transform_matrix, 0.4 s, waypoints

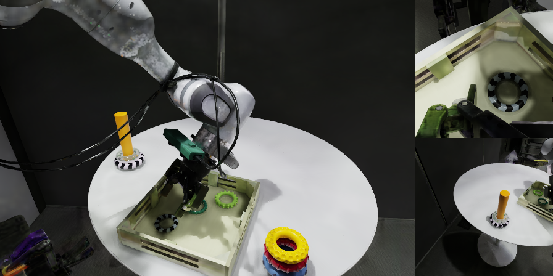R 468 -44 63, -63 14 -76, 23 97 -1, 88. Camera 175 -487 548, 61 63 -48, 72 -70 0
matrix: -0.739 0.229 -0.634 0.468 0.183 0.973 0.139 -0.044 0.649 -0.014 -0.761 0.063; gripper: 0.088

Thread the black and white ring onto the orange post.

matrix: -0.736 0.254 -0.627 0.452 0.197 0.967 0.161 -0.039 0.647 -0.005 -0.762 0.015
